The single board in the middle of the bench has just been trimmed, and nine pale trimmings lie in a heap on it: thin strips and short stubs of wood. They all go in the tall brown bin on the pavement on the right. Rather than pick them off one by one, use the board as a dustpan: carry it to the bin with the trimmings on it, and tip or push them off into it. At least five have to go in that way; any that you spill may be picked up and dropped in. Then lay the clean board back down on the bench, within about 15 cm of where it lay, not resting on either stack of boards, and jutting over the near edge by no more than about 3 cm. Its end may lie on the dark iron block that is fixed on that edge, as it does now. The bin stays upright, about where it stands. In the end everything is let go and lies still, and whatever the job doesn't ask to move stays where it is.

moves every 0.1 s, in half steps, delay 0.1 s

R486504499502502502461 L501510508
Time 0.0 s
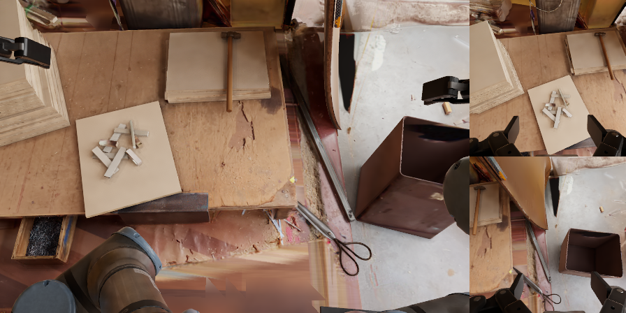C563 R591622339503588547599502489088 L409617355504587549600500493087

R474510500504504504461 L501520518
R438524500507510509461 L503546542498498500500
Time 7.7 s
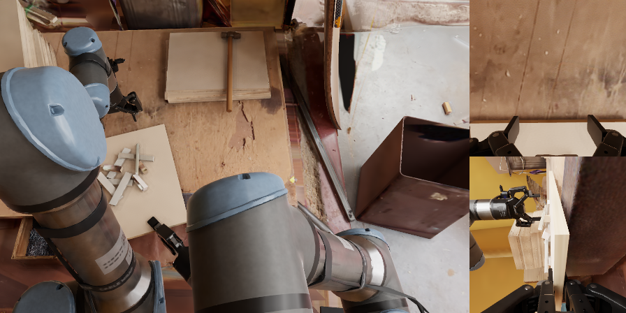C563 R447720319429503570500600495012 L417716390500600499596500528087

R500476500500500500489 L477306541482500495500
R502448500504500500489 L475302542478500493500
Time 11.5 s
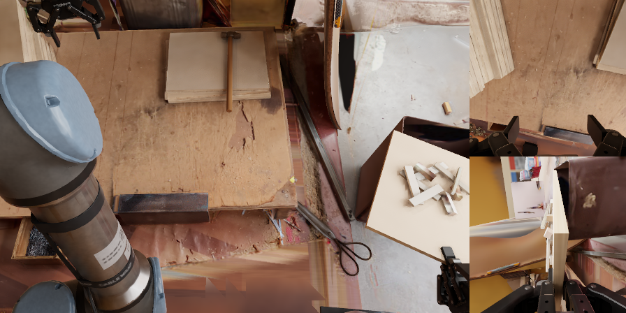C563 R607681290498515599492599485012 L409655404506598480596500528087

R513494481500510502490
R507496490
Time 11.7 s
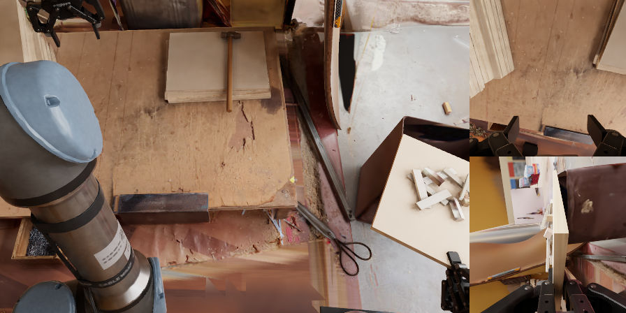C563 R609680288502515599491598485012 L409655404506598480596500528087

R502498496
R502498498
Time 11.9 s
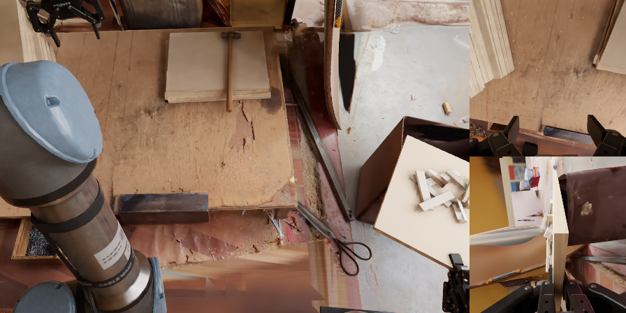C563 R609680287503515599491598485012 L409655404506598480596500528087

hold
hold
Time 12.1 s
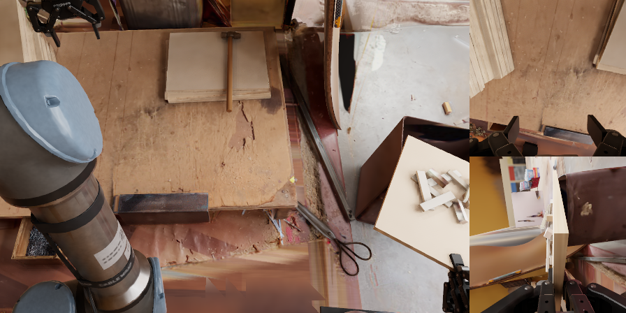C563 R609679287504515599490598485012 L409655404506598480596500528087

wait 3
R500494500496500502490
R500486502494500504490
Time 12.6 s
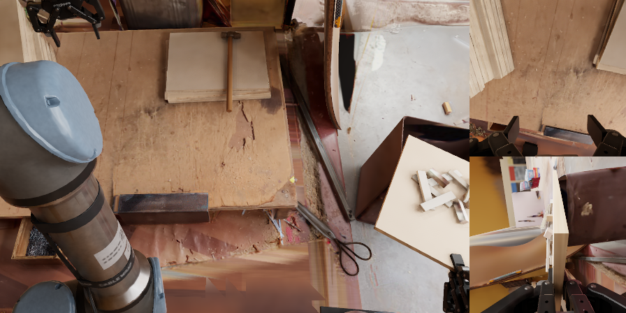C563 R609679287504515599490598485012 L409655404506598480596500528087

R502468504487500507490
R504450506481500511490
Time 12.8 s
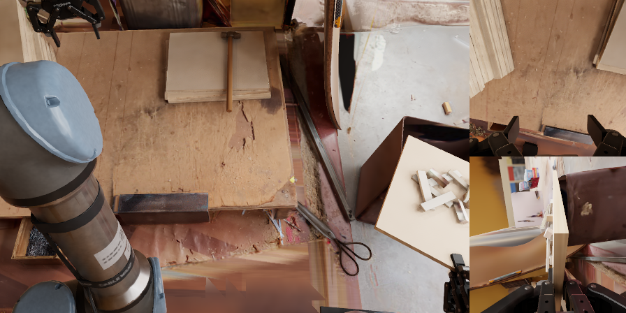C563 R609678287503517599489598484012 L409655404506598480596500528087

R505434510475500512490
R507424513473500516490
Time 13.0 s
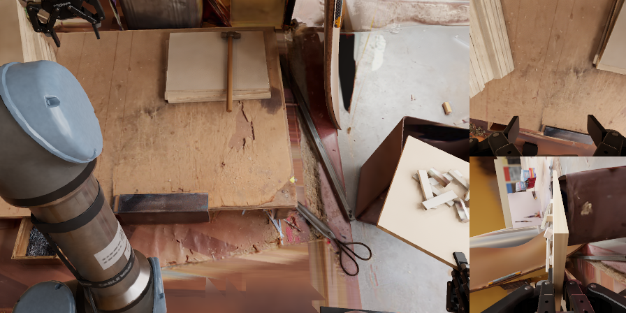C563 R610676287503519598487597481012 L409655404506598480596500528087

R509418517471500518490
R509414519469500518490
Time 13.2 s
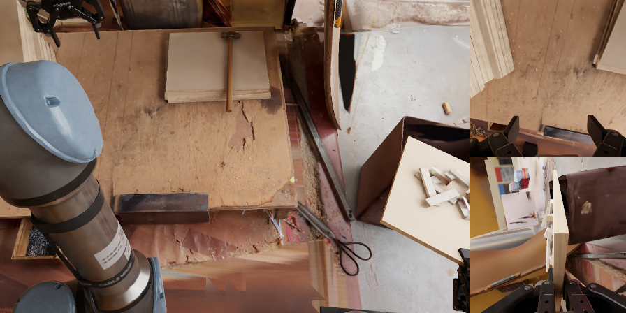C563 R610672288502525597484596476012 L409655404506598480596500528087

R510414523469500518490
R512416525469500518490
